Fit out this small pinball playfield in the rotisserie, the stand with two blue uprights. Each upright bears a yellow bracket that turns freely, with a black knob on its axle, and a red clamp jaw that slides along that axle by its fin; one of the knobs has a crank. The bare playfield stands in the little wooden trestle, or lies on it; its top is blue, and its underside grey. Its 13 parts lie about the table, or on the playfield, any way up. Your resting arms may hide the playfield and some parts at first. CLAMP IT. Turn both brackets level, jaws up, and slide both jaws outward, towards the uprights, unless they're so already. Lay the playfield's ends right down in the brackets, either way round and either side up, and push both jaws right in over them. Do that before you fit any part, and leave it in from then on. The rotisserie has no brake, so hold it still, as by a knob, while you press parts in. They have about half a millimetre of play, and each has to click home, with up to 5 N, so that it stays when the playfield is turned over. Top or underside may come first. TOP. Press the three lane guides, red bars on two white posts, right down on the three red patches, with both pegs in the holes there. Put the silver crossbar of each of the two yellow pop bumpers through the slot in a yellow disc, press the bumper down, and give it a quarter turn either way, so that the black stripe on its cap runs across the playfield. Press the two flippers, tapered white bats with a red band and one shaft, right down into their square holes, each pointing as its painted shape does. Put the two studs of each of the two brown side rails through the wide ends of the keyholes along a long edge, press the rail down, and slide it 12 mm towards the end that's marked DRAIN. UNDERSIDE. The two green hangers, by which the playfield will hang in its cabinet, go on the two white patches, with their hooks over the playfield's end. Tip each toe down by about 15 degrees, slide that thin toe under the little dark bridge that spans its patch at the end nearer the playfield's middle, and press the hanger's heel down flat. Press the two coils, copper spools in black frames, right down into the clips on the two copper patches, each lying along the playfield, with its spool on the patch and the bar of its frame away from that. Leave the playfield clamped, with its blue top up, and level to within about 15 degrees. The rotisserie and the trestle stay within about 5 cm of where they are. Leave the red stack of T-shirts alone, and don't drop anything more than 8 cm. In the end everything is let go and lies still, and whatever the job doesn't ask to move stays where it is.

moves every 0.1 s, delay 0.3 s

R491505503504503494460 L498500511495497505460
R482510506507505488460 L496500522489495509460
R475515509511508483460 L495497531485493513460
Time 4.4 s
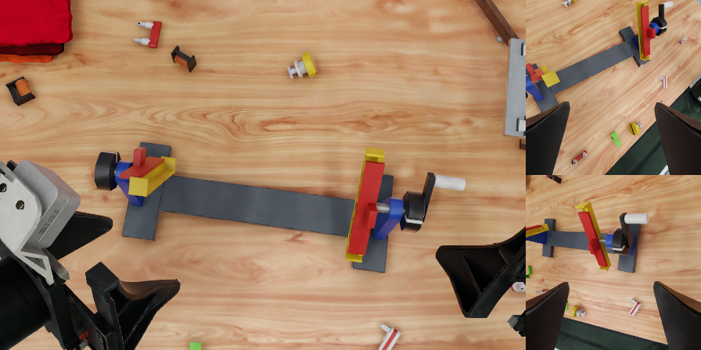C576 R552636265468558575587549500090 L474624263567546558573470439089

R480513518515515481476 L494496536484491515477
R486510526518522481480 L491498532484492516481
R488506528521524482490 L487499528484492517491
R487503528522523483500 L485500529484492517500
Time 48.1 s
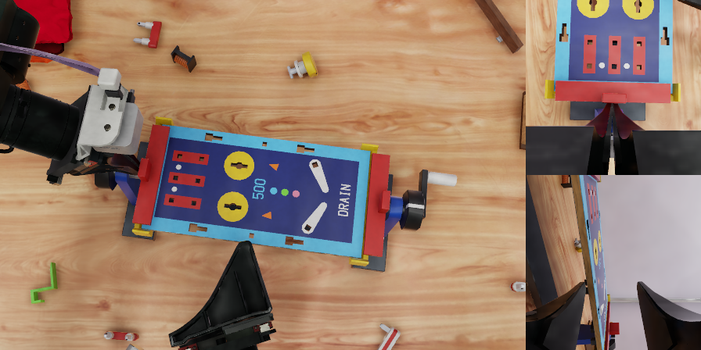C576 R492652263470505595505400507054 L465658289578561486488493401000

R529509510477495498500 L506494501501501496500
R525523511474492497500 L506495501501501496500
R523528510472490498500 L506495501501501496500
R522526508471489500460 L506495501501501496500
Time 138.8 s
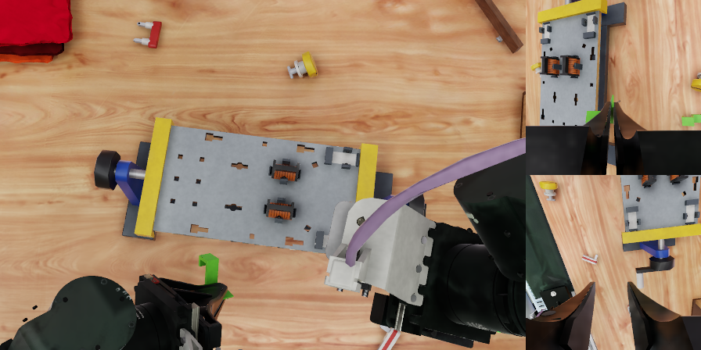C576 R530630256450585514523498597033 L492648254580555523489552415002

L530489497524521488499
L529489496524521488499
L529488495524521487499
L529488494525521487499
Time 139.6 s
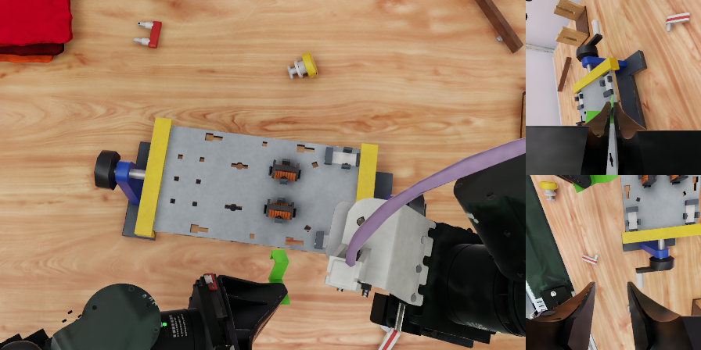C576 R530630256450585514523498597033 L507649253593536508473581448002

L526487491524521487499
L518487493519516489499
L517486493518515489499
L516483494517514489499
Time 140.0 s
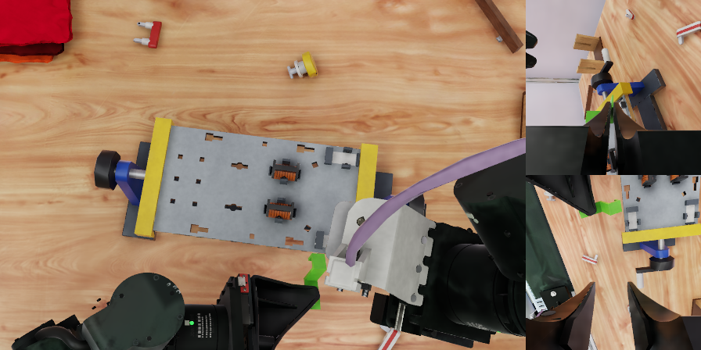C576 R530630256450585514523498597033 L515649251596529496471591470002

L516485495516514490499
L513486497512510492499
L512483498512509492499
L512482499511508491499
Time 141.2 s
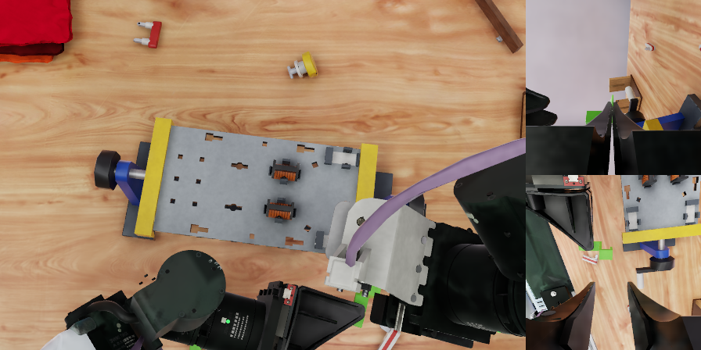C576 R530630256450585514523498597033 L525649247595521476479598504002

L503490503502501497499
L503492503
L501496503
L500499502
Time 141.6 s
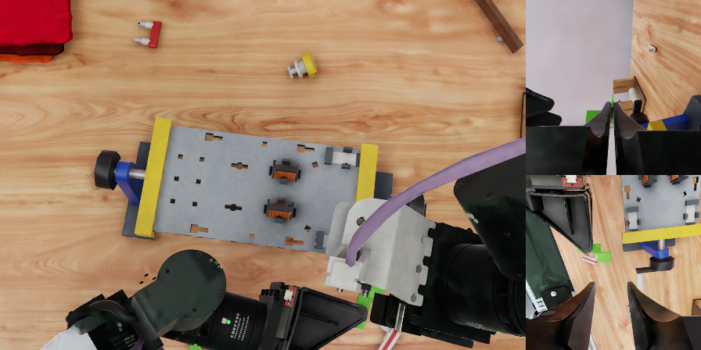C576 R530630256450585514523498597033 L525647247595519475482598506002

hold
hold
hold
hold
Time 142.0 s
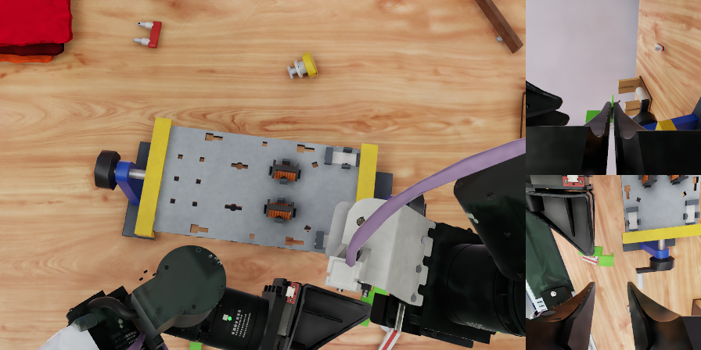C576 R530630256450585514523498597033 L525646248595519475483598507002

R497508498499504501500
R494515497498507502500
R493515498498507502500
R492510501500507502500
R490505504503505502500
R492503504503504502500
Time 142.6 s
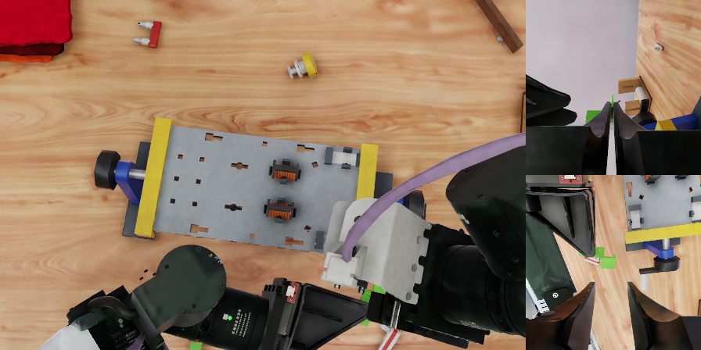C576 R530635255451586512526502596033 L526646248595519474483598507002

R494504504503503501500
R495503505503503501500
R494504504503502500500
R494505504503502500500
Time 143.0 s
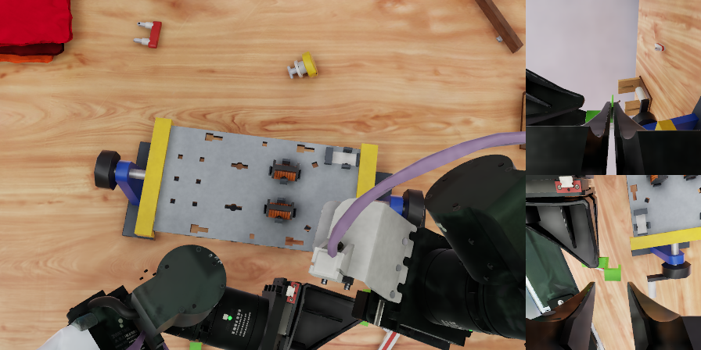C576 R527637255449585513529503596033 L526646248595519474483598507002

R494506504503502500500
R495507505503502499500
R496505505503502499500
R497502505503502499500
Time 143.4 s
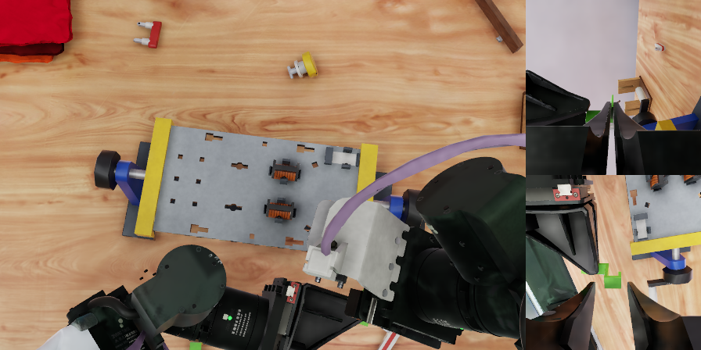C576 R526639255448585513529503596033 L526646248595519474483598507002

R498501504503502499500
R499501503502502499500
R499502503502502498500
R499501503502502498500
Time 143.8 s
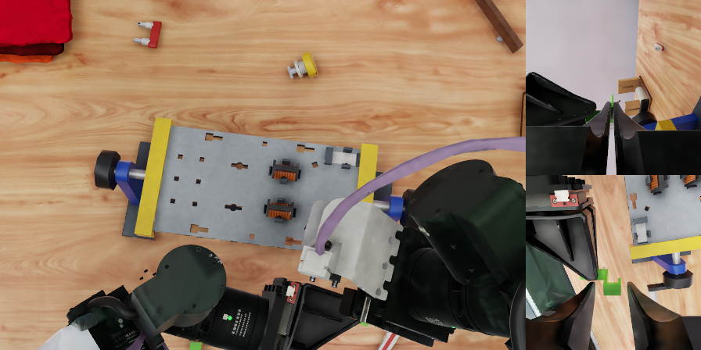C576 R525640256448584514529502596033 L526646248595519474483598507002

R500501502502502498500
R500501502
R501501502
hold
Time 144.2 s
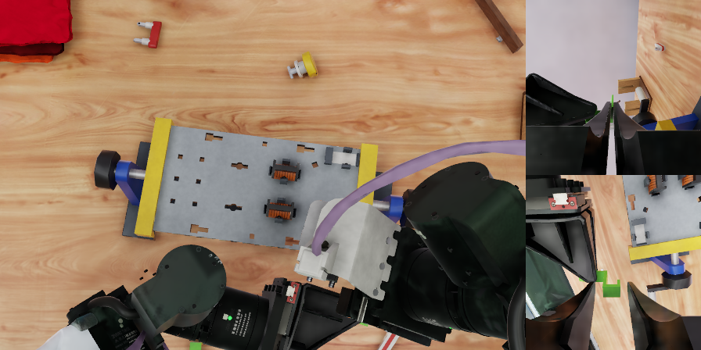C576 R525640256449585515530501595033 L526646248595519474483598507002

hold
hold
hold
R500500499499500501466
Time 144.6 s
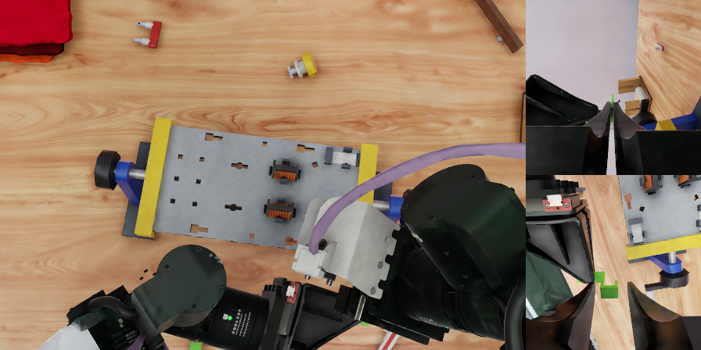C576 R525640257450585517531499595033 L526646248595519475483598507002

R500500499500500501466
R499500499500500501478
R500500500500500500484
R500499501500500500484
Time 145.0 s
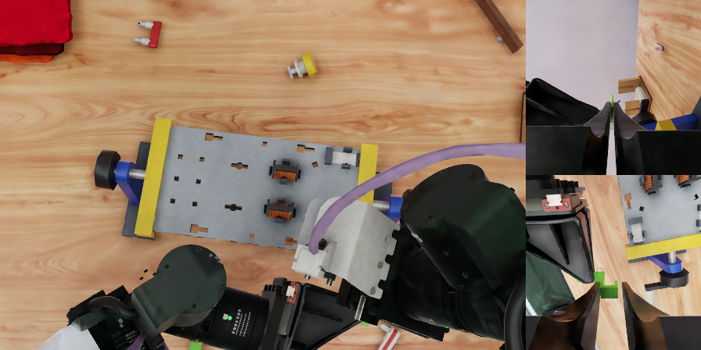C576 R525640256450585516531500595017 L526646248595519475482598507002

R500499501500500500484
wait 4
L500499499500500500515
L500499499500500500515
L500500499500500500513
hold
R500498500
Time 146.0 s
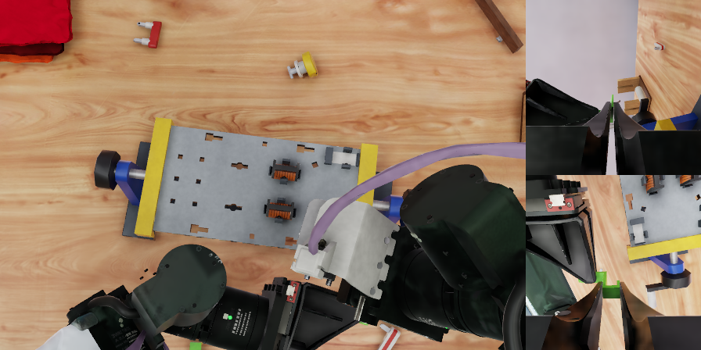C576 R525641257450585516531501595017 L526646248595519475482598507015

R500498500
R500498500
R500498499 L489498503
R500498499 L478496507
R500498500 L466493508
L458493507
L460488495495499504500
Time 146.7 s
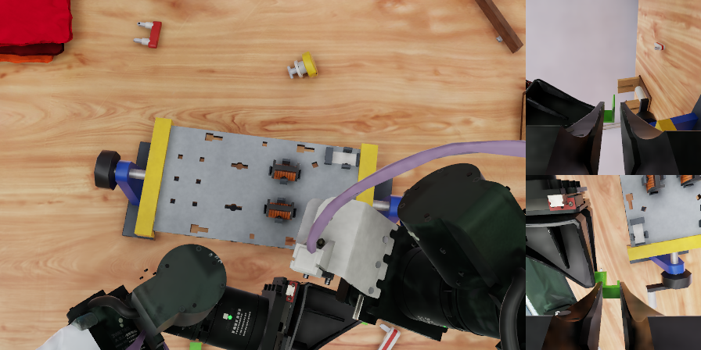C576 R525641257450585516531501595017 L523645250595518476483598506016

L464484485490498508500
R500498499 L470483479486497510500
R500498502501505500490 L471483479482495512500
R500498504501511499490 L474485482479493514500
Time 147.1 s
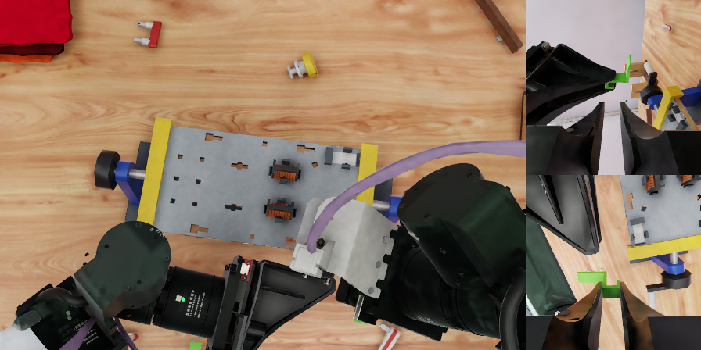C576 R525641257450585516531501595017 L514637253597517480485599507016

R501498506501515498490 L476487486478491515500
R500498508501521497490 L473486489476489516500
R500497511501525497490 L469488492474486518500
R499497511501521498490 L476499495478489516500
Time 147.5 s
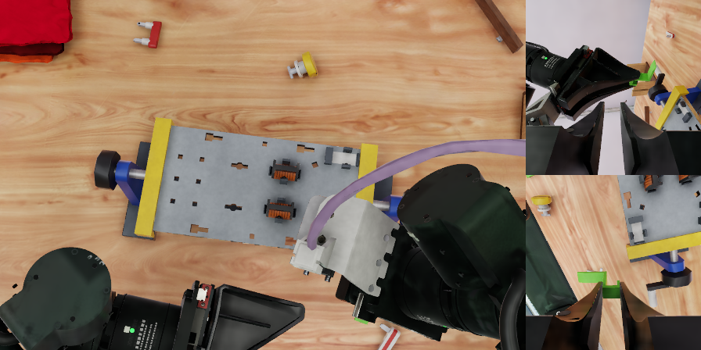C576 R525641257453586519538500593017 L505623246597519482480598494016

R499498513501523497490 L474506498477488517540
R500500513501525496490 L471513503475487518540
R499500514501528496490 L467514510473485519537
R501501514501530495490 L464511513474485517510
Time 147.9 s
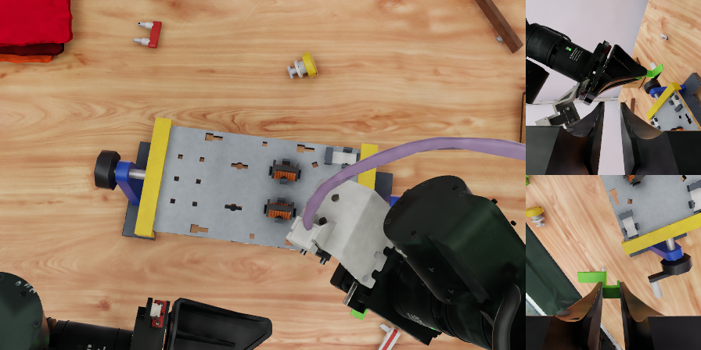C576 R525640258458587526552499586017 L499616243596524486474594480026

R503501514501532495490 L463516513473486517507
R504501513500532494490 L464521512472487517500
R506502512500532493490 L465522509471489516500
R507502512500533493490 L467524509471490515500
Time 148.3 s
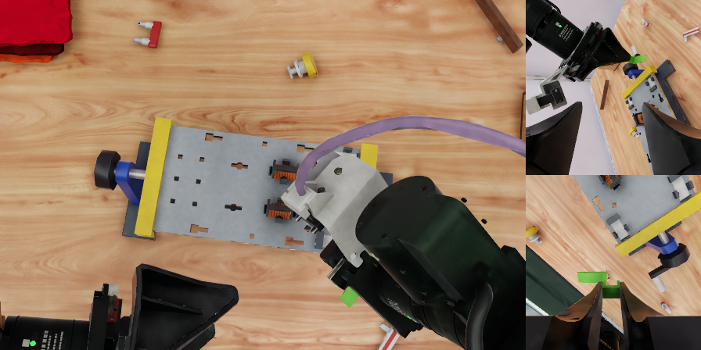C576 R524639261468588535570497572017 L489615249594534497468585457063

R508503511500533493490 L467524508471491514500
R509502510501533492490 L467522507473491512500
R509502509501532492490 L468523509473492511500
R510502509501532492490 L468525511474492510500
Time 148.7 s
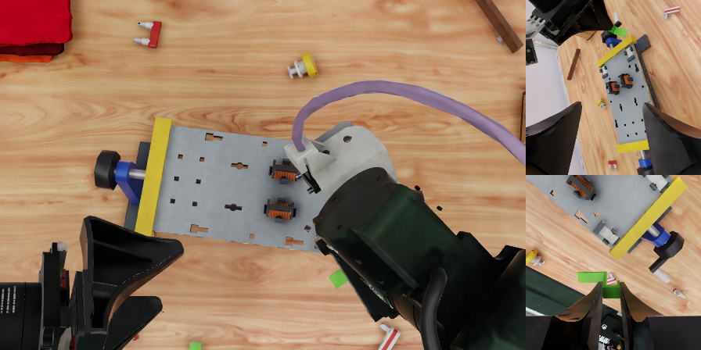C576 R523639264481589541586495550017 L479619256588547503467567433064

R510502506501525493490 L479518503481496506500
R511502506501523493490 L482521504483497505500
R511502505501521492490 L484523506485497505500
R510501506501521492490 L481526515484495505500
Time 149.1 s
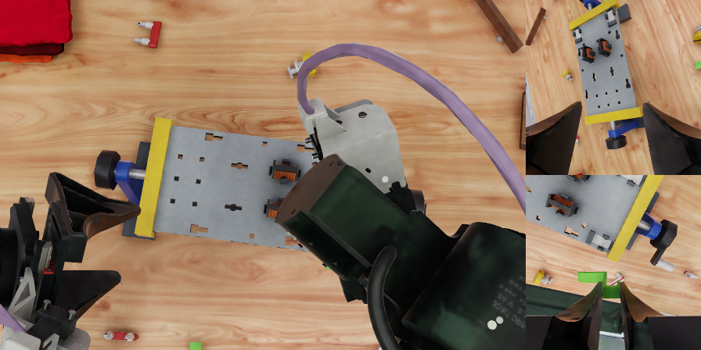C576 R523639267496590544596492526017 L469626264582557502470545416064

R510503506501521492490 L480531522484494506500
R511504505501521491490 L480534522485494507500
R512504504501521491490 L480533523487494507500
R512503504501517492490 L485523514491497505500
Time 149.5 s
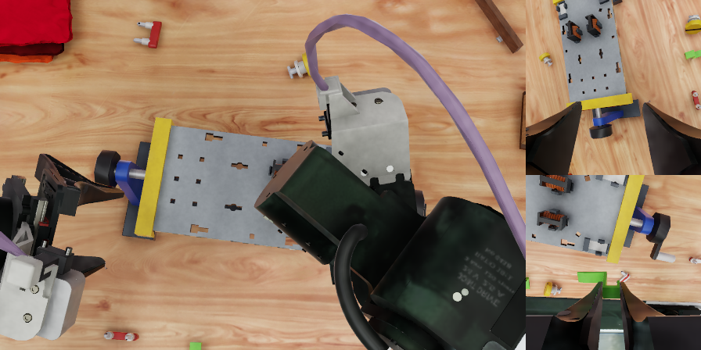C576 R523639269506590543599489508017 L463634270579561498474530408064

R512510503502514492490 L485523517491496505500
R512517503502512492490 L484525519491496506500
R511521504502511492490 L482528523489495506500
R511523503501509491490 L484526519490496506500
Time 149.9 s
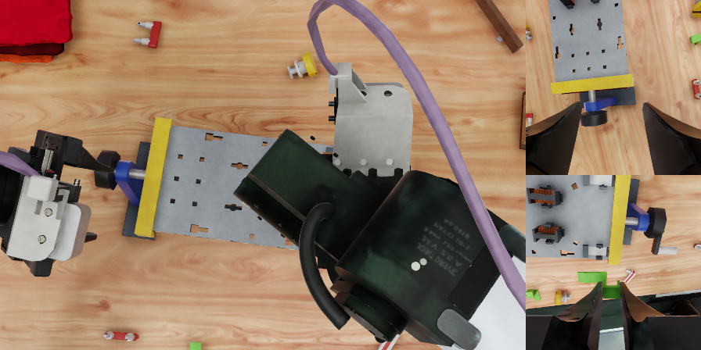C576 R523640270513590541599488495017 L459642276576565496478521405064

R510524503500507490490 L486523515491496505500
R509521503500505490490 L488517512493496504500
R509519503499504490490 L489515511493496504500
R510518502499503490490 L489515510493496503500
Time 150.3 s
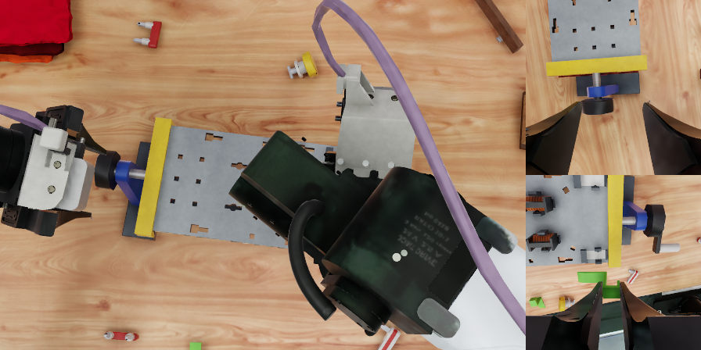C576 R523643270518590539598486488017 L455650284573568494481511402064

R510517502499502491490 L490514507493496503500
R511514501500502491490 L491512504493497503500
R511514501500502491490 L492510503494497502500
R512514501500502491490 L493509503494497502500
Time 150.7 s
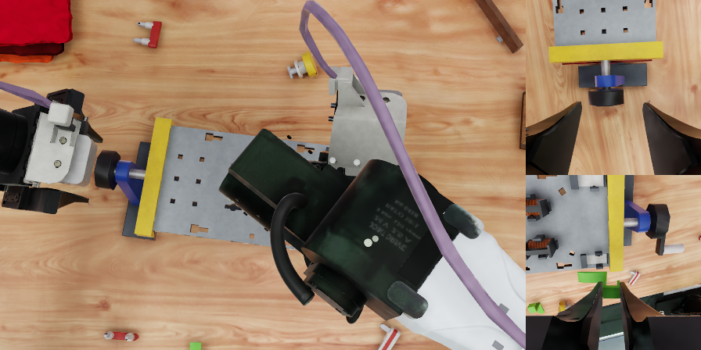C576 R523646271520590538598483487017 L453653288571570494484508402064

R512515501499502490490 L493510502493497502500
R512515501499501490490 L493510503493497502500
R512513501500501491490 L494508501494498502500
R512511500500501492490 L495506498495498501500
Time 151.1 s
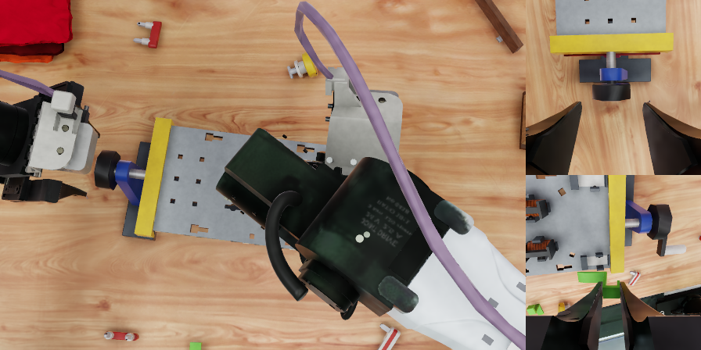C576 R523647271521590537598483487017 L451655290570571493485506401064

R512510500501501492490 L496504496496499501500
R512509500501501492490 L496503496496499500500
R512509500501501492490 L496503495496499500500
R510507500500501493490 L497503495496499500500
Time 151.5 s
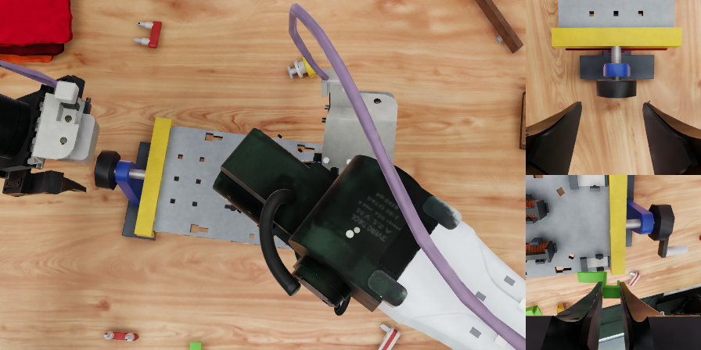C576 R523648271522590536597481487017 L451656291570571493486504401064

R507505500500501495490 L497503495496499500500
R504503500500501497490 L499503495496500500500
R504501499 L499502495496500500500
R502500498 L500501495
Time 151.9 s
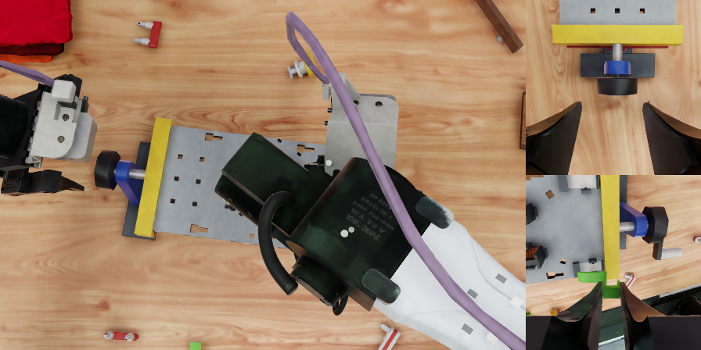C576 R525650271527589537596477486017 L450656291570571493487504401064

R502499498 L500499497
R501500498 L500498499
R501500498
hold
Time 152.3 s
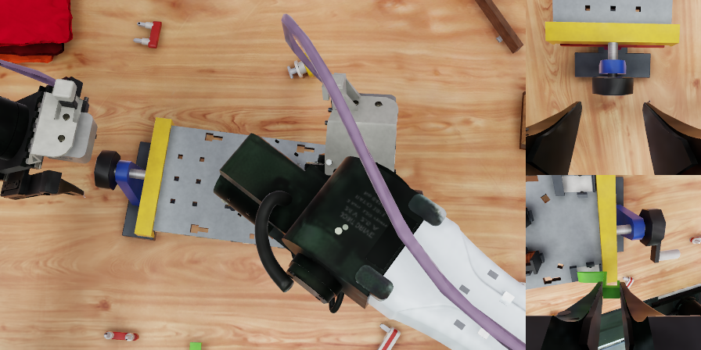C576 R525650272528588537596475485017 L450657290570571491487499401064

hold
hold
hold
R499501499 L506505500
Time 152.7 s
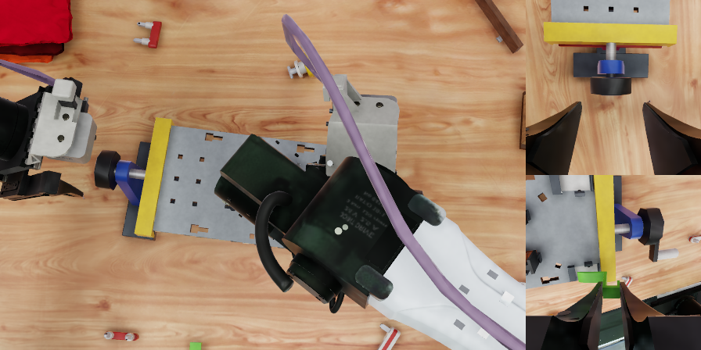C576 R526650271529588537596475485017 L450657290570571490487499401064

R499502499499500499490 L510509500
R499503499 L513512500502500500500
R498502499 L512513499
R498503499 L513512498
R498503500499499499490 L512509499
R498504500 L511508499
R499505500 L511508499
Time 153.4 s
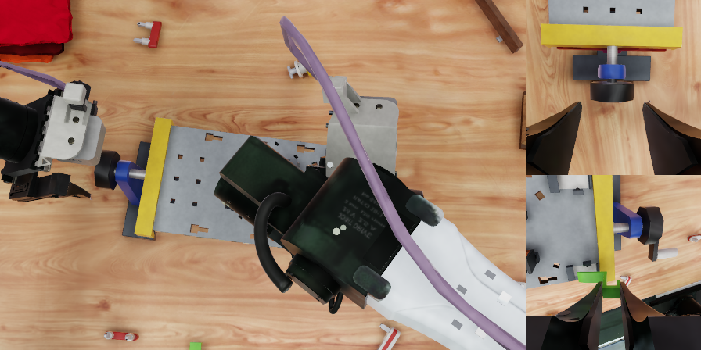C576 R526651271529588537596474486017 L452661290569571491487499401064

R499504499 L511507499
R498504499499499499490 L510506499
R497503500 L508504498
R497502501 L506502499
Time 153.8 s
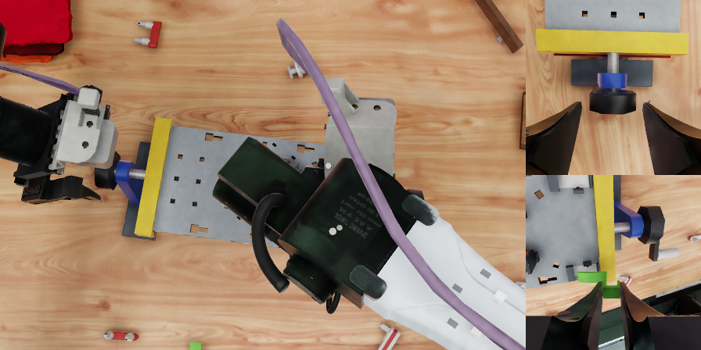C576 R526651270530588536595473486017 L454663290569571491488499401064

R498502501 L505500498
R498501501 L505500498
R498501501 L505500497
R498500501 L505499498
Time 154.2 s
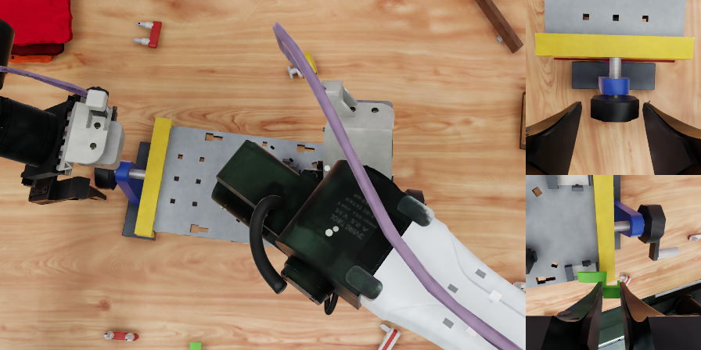C576 R526652270531588536595473486017 L455664290569572491488500401064

R498500501 L503498499
R498499501 L501497501
R498499501 L500499500
R499499501
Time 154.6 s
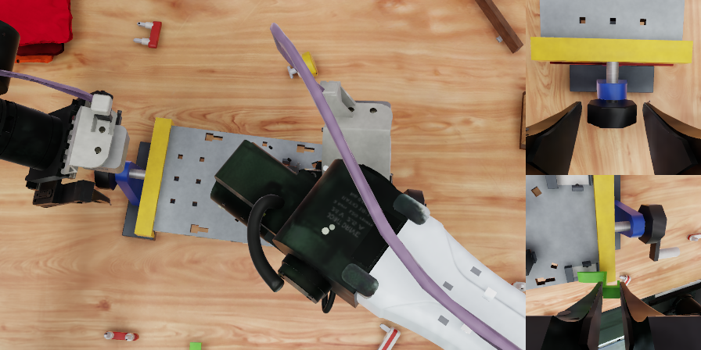C576 R526652270531588535595472486017 L456664289569572491488500401064

R499499501
R499499501
R499499501
R500499502 L500500500500500500460
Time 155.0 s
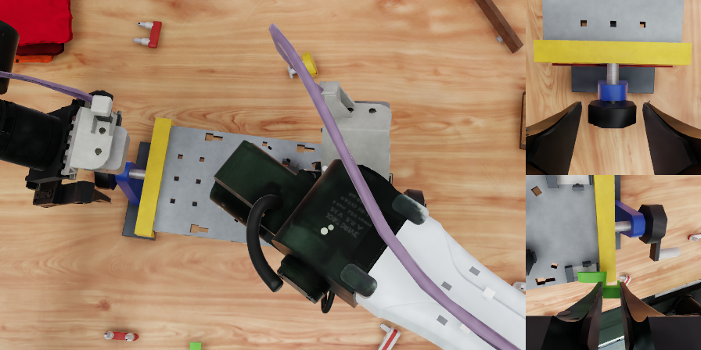C576 R526652270531588535595472487017 L456664289569572492488501401064

R501499503500501501490 L500500500500500500460
R501499503 L500500500500500500460
R501499503 L500500500500500500460
R500499502 L500500500500500500460
R500499502 L500500500500500500460
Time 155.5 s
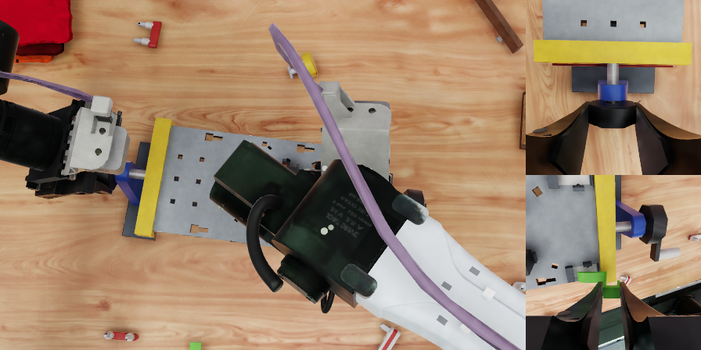C576 R526652270531588535595472487017 L456664289569572492488501401044

R500499502
R500499502
hold
hold
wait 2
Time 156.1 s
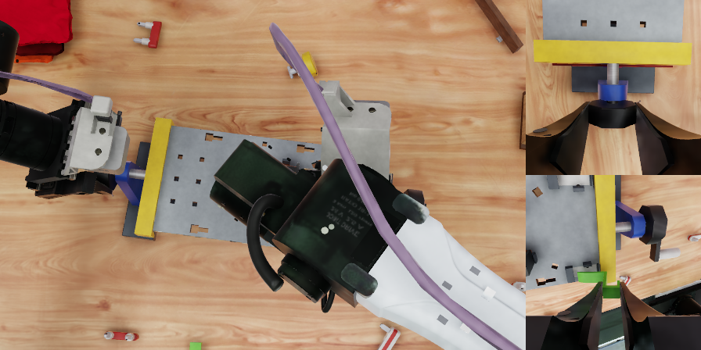C576 R526652271531588535595472487017 L456664289569572492488501401044

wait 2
R500502499499500499490
R500504499
R500506499498500498490
R500507499498500498490
R500507499498500498490
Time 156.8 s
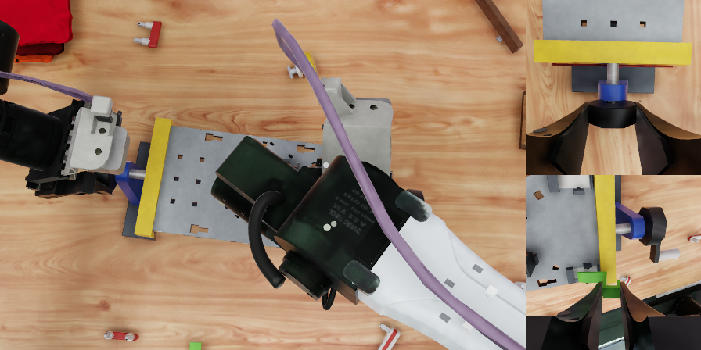C576 R526652271531588535595472486017 L456664289569572492488501401044

R500506499
R500503499
R501502499
R501502499
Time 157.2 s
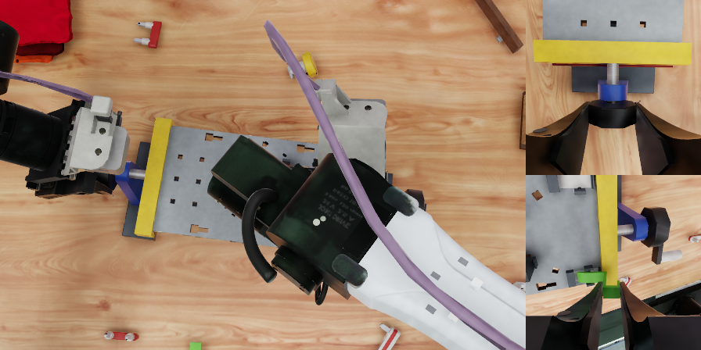C576 R525654271532588534595471487017 L456664289569572492488501401044

R501503499
R501502499
R500502499
R501502499
R501502499
R501502499
R500502499
R501502499
R501502499
R501502499
R498502500500501500490
R495502501501502501490
R493502502501502502490
R491500503502502504490
R489500504503503505490
R486500505503503506490
R485500505503502507490
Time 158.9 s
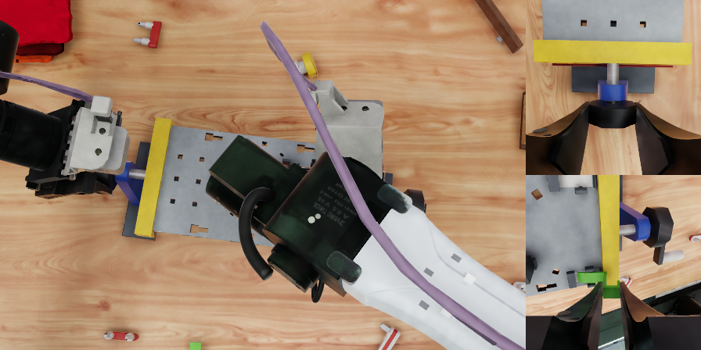C576 R525655271532588534595470487017 L456664289569572492488501401044

R484500505503501509490
R484500505503500509490
R484500505503500509490
R484501504503499509490
R484500504503499509490
R484501504503499510490
R485501504503500511490
R489500504503500508490
R491499504503501506490
R492499505502501505490
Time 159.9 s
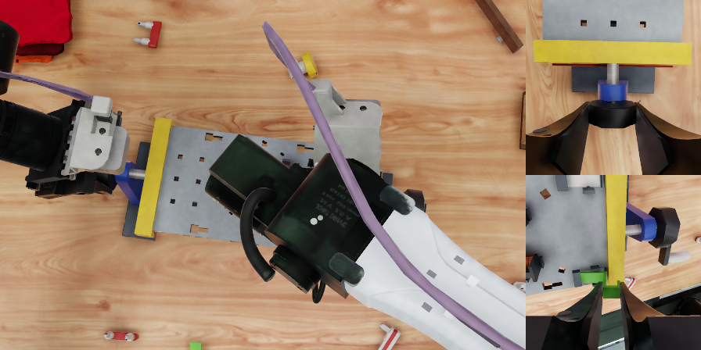C576 R523655271528590534596475487017 L456664289569572492488501401044

R492499505502502505490
R492499505502502505490
R492499505502502505490
R492499505502502505490
R493499505503501504490
R492499505503501504490
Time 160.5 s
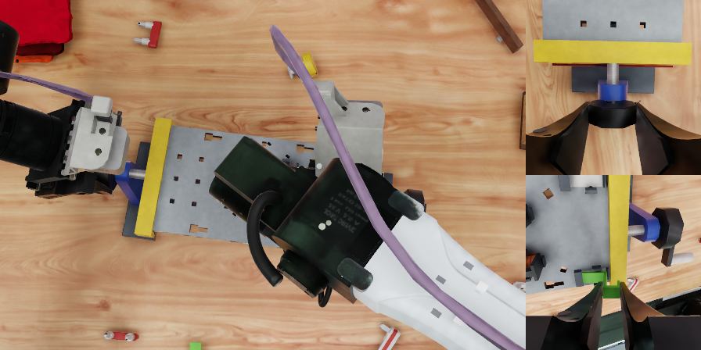C576 R524655271527590535596476487017 L456664289569572492488501401044

R493499505503501504490
R493499505503501504490
R493499505503501504490
R493499505503501504490
R493499505503501504490
R493499505503501504490
R493499505503501504490
R493499505502501504490
R492499505503501506490
R492500504503501508490
